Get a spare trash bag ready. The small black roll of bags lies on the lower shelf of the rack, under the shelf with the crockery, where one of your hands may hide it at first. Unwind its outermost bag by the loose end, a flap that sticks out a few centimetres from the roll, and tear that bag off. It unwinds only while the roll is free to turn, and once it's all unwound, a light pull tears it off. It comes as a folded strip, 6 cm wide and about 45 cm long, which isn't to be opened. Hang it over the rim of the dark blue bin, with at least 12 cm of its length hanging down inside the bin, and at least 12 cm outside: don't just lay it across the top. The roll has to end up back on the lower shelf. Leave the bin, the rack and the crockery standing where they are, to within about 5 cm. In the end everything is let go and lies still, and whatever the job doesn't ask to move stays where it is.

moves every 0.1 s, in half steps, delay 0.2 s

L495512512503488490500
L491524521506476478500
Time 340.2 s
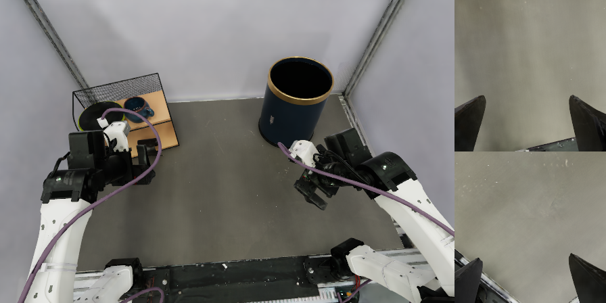C557 R564660331472588538557483580088 L438656335520569569598480491088

L486536531510466469492
L483530543515460463492
L484516551523458459490
L488508557527458458495
L486506559527456458493
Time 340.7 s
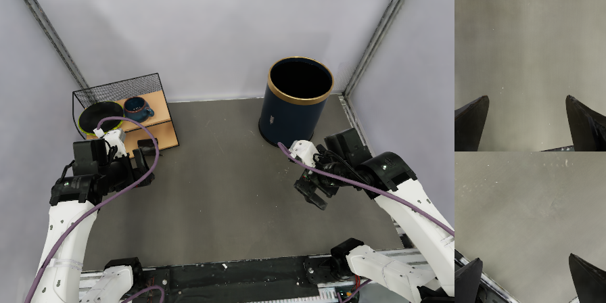C557 R564660331472588538557483580088 L436666337516569571594468509079

L486504559527456458495
L484502561527456458493
L482504561529456458495
L480506561527456458493
L478506561527454458495
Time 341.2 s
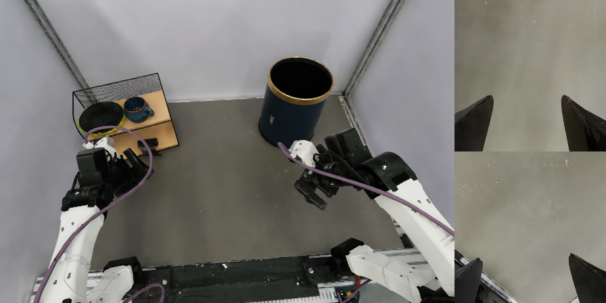C557 R564660331472588538557483580088 L435673343511561578582449528070

L474506560527454460492
L470508560527452460495
L468506560527450462493
L466506560527450462495
L464504560527450462492
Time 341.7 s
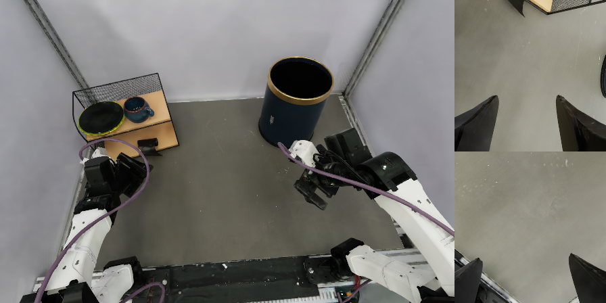C557 R564660331472588538557483580088 L434682351504554584556429543060

L466502560527450462495
L468502560527450462493
L468500558529450464495
L475488546526462474500
L477484543526464476495
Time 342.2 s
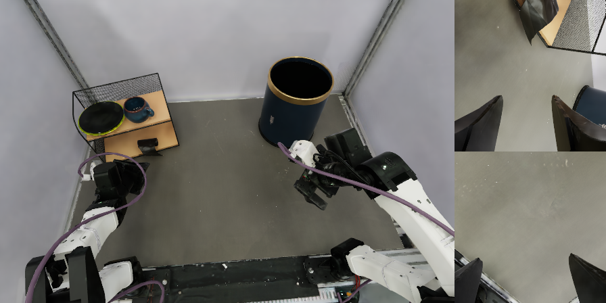C557 R564660331472588538557483580088 L431690357492551586529419551050

L477480541526468478500
L477488539523468480500
L480492529517476483500
L482488525517478487500
L482482525519480487500
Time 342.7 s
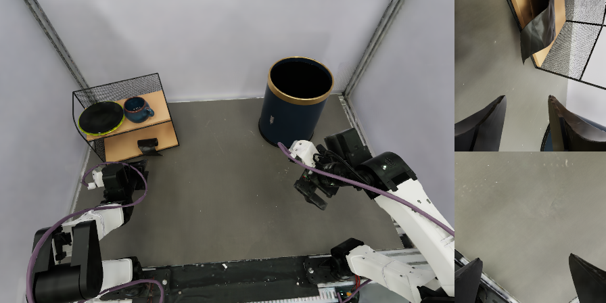C557 R564660331472588538557483580088 L430693363483548586507413550045

L482488525517478487500
L483496521513480487500
L485496521513480487500
L485492519513482489500
L487486515513486493500
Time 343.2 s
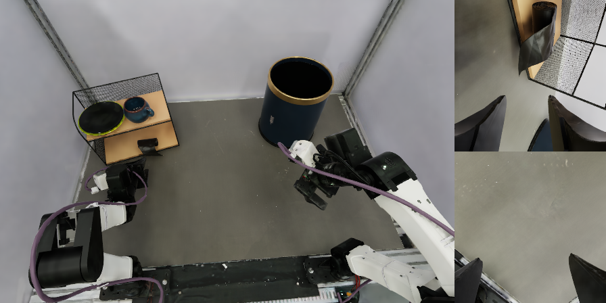C557 R564660331472588538557483580088 L428695366478546586496412547045

L489482511512490497500
L489480509512492499500
L491484509510494499500
L491486507508494501500
L496490506506496500500
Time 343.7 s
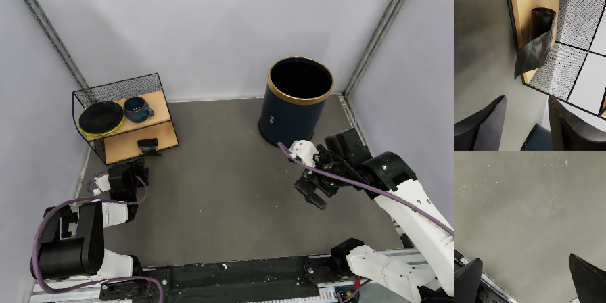C557 R564660331472588538557483580088 L427695368475545586490411544045

L498494504
L498496502
hold
hold
L502504498
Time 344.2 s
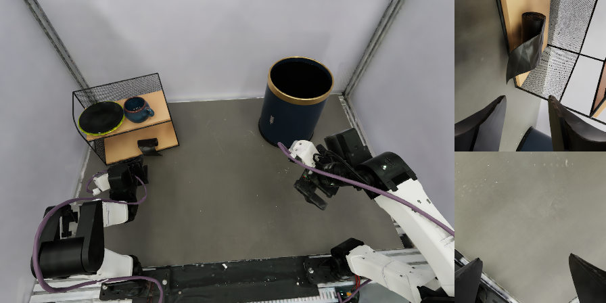C557 R564660331472588538557483580088 L426693369473542587489409540045

hold
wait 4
L509514521498500500500
L517528539496500498500
L524538558494500498511
L523522576498500498511
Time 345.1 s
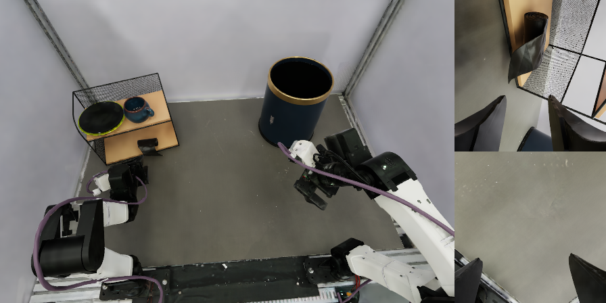C557 R564660331472588538557483580088 L427696369473544586489410543045

L512498585506498500513
L506490583510496501506
L500486558508494501500
L495486548508496501500
L489482545506496500500
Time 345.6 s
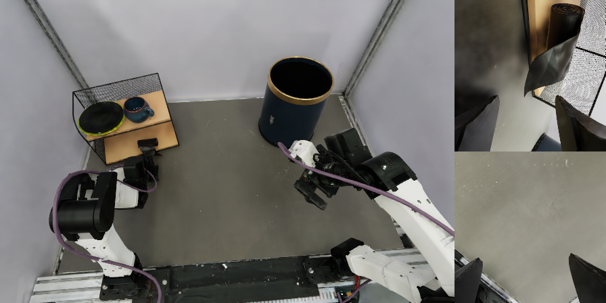C557 R564660331472588538557483580088 L432705380475550583489413549060

L487484549506496500500
L485484549506496500500
L483488541
L484488529
L482488527
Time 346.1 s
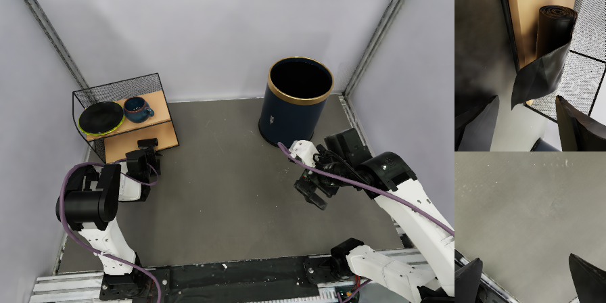C557 R564660331472588538557483580088 L432705385475548584489412547060

L482488529
L480488533
L480490533
L480490525
L483492519
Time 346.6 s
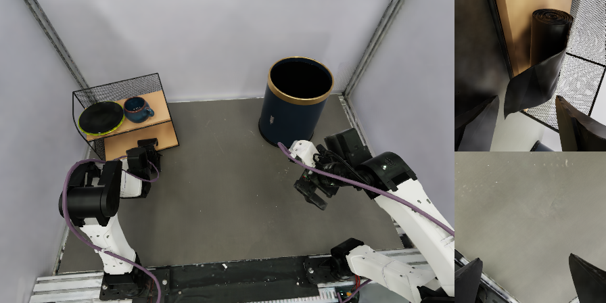C557 R564660331472588538557483580088 L432705389475547584489412546060

L485492513
L485492513
L485490513
L487490513
L489492511
L493496508
